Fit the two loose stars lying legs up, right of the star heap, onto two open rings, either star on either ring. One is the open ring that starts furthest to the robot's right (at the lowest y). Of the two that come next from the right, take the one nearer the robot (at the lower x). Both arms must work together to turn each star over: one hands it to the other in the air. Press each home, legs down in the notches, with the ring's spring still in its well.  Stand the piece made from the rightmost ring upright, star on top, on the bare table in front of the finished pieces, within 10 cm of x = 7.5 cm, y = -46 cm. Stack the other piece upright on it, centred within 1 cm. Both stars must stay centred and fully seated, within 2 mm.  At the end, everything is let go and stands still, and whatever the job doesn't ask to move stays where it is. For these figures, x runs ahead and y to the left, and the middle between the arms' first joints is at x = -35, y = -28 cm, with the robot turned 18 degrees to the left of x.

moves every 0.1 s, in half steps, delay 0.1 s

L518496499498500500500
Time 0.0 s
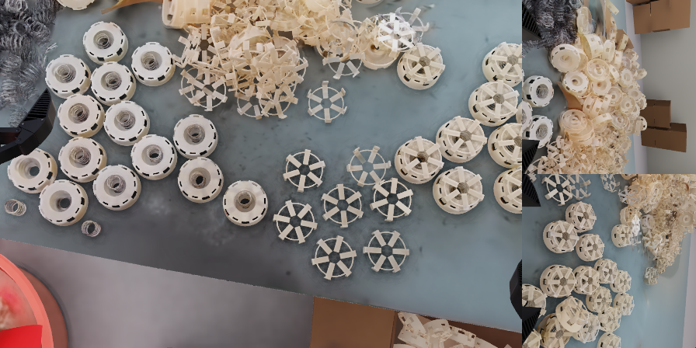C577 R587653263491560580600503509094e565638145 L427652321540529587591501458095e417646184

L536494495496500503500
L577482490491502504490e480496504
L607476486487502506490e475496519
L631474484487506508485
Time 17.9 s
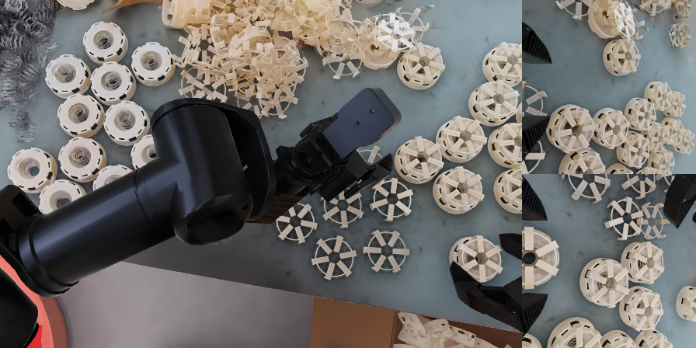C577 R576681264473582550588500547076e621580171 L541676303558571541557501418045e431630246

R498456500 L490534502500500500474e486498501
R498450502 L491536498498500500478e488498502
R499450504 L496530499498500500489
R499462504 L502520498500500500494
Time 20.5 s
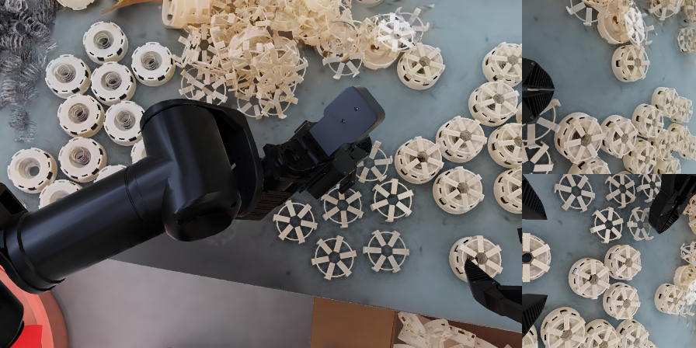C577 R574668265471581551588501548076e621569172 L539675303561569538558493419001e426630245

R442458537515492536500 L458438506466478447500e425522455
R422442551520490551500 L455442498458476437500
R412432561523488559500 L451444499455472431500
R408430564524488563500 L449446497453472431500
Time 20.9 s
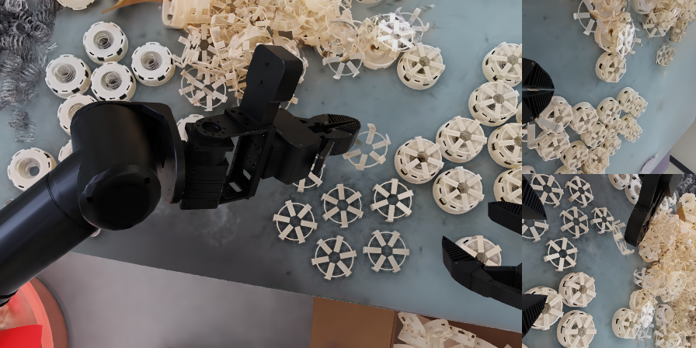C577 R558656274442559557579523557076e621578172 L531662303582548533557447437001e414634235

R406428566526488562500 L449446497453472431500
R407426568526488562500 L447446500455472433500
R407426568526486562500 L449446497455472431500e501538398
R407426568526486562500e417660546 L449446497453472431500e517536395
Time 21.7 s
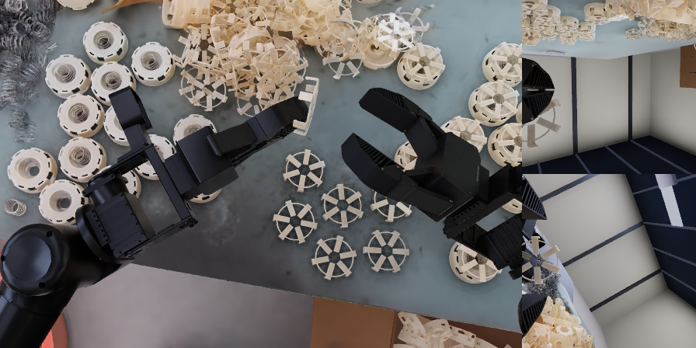C577 R519627298416474547531549581076e597627186 L513639302585491552489401500001e413646202

R487490517504498511500 L486488501491494485500e495500487
R495500505 L494496501e490498500
R502504502
L500496500
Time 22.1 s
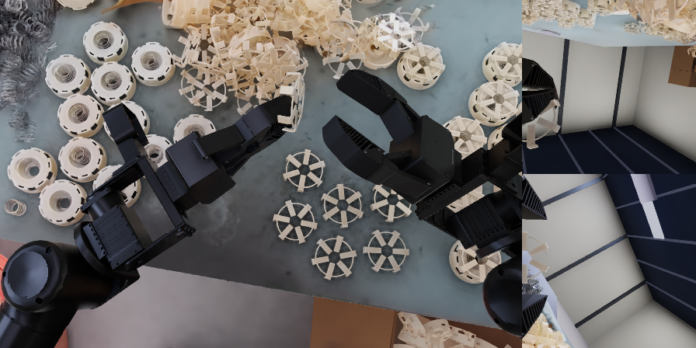C577 R517625300417468546527549583076e592631190 L511638302583488555483402504001e413646198

L500496500
hold
hold
hold
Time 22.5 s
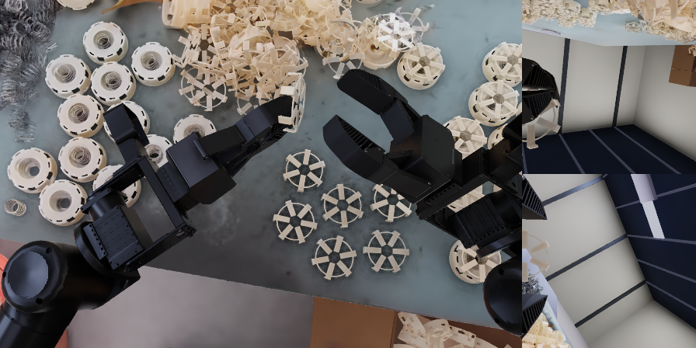C577 R517625300417469546527549583076e591631190 L511638302582487555483402504001e413646198

hold
R492502499
R484504501
R470506503
R460508505
R462508505
R467506506
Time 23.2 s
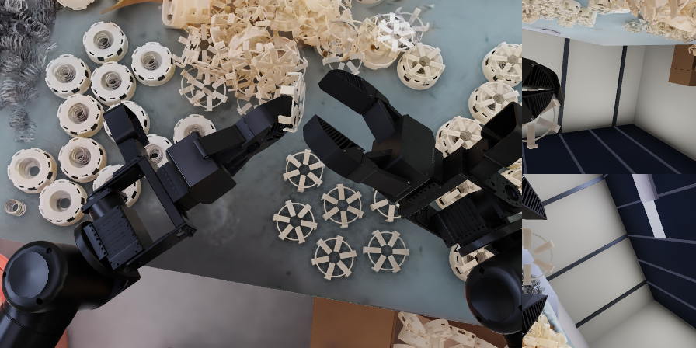C577 R511627301417469546527549583076e588633191 L511638302582487555482402504001e413646198

R479504506
R486502503
R496500501
hold
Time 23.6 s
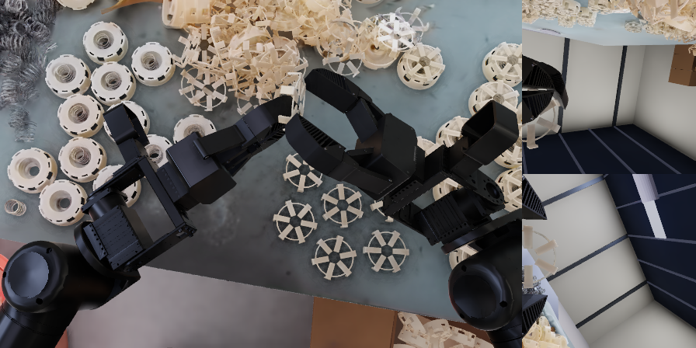C577 R508628302417469546527549583076e586634192 L511638302582487555483402504001e413646198

hold
hold
R498498500500500500474
R498500500500500500474
R500500500500500500479
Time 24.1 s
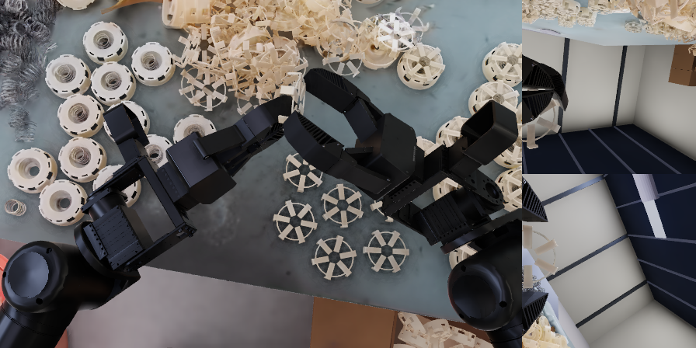C577 R508627302417469546527550582062e586634192 L511638302582487555482402503001e413646198

R500500500500500500489 Le485496509
R498500500500500500489 L500500500500500500514e482494512
R498500500500500500488 L500500500500500502512
L484502503500500500510
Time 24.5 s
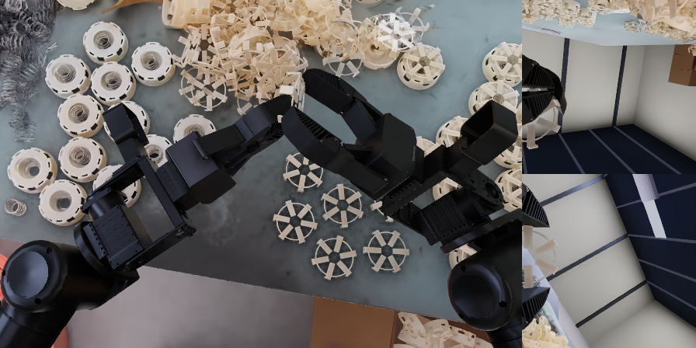C577 R508627302417469546527549582062e586634192 L511638302582488555483402504009e411645199

L469504506
R489512498498500488490 L432510515498500500509
R480526493496500476490 L404514518498500502509
R461550487491500453490 L384506521501498504524
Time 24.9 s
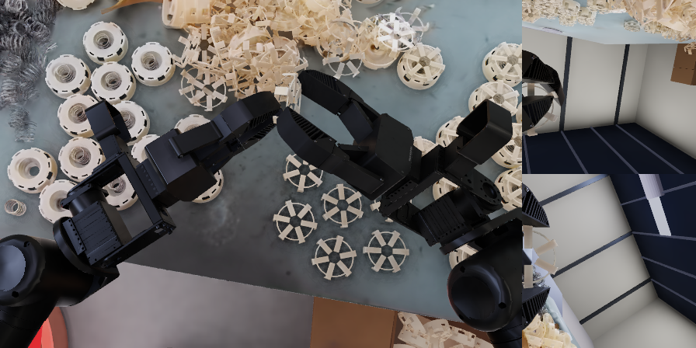C577 R505632301414482548535548581062e589631194 L497637304583486554482402503020e402641199

R442570482486500434490 L381500518498498502520
R431574476486498425490 L379496516498498502532
R428576475485498421490 L379494516498498502523
R426578473485496421490e466490582 L383494518498496502531
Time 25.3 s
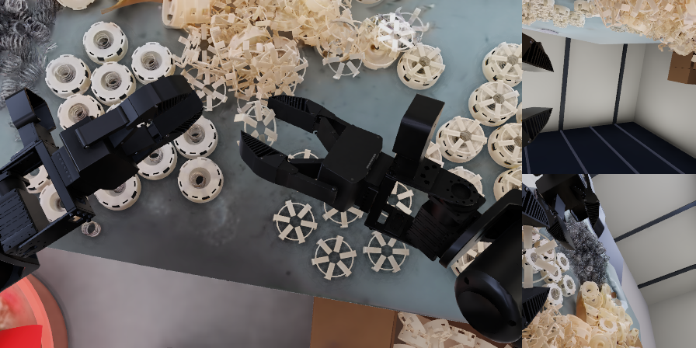C577 R494649298417529548556535575062e590627201 L477635306583487554482402503049e390635199

R424574475485496421490e426502603 L388496519498496502522
R425570477486496425490 L415498514498498502521
R427564481487496427490 L441500513498498502512
R449552487488498447490 L473502507500500500506e492494501
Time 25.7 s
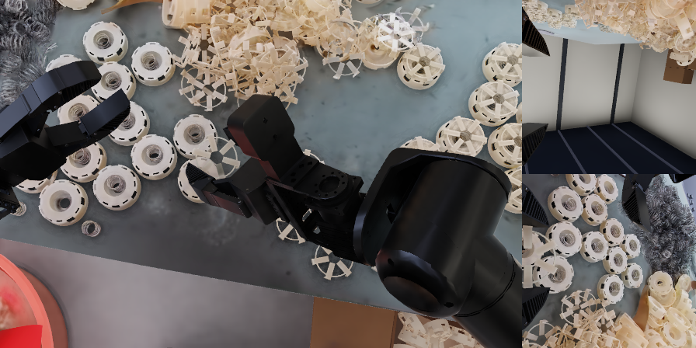C577 R481666294447574542568507573062e576626218 L460634308583487555482402503074e382629199

R462532491492498469490 L489504504e500500500
R494522499495502483490e470488524 L497502505
R493506497e497488515 L497500507
R507502505 L497500505
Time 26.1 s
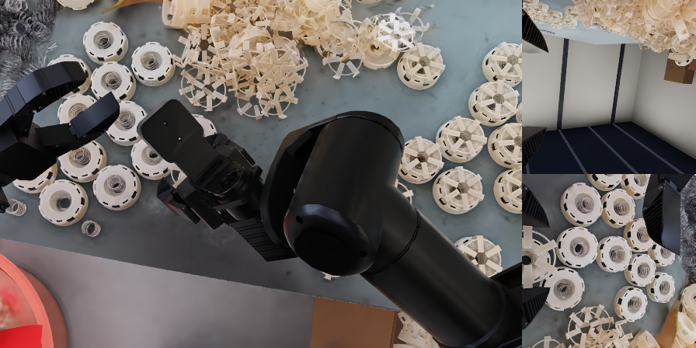C577 R475669292458582539568500574062e562626227 L459634308583487554482402503076e382628199

R504502501 L499500504
L499502504
hold
hold
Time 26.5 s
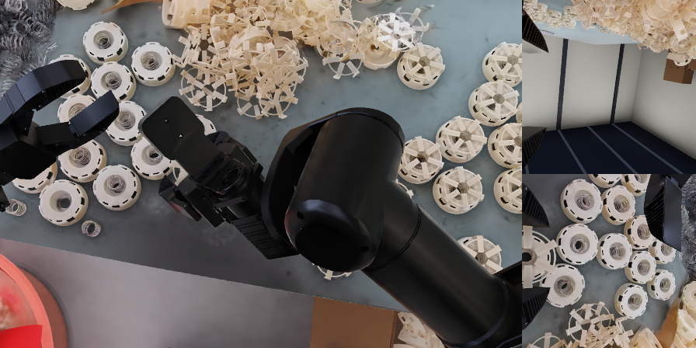C577 R476669292458582539568500573062e562625228 L459634309583487555482402503076e382628199

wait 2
R500508500
R500516500
R502530500500498500490e525486505
R502538498e530484507
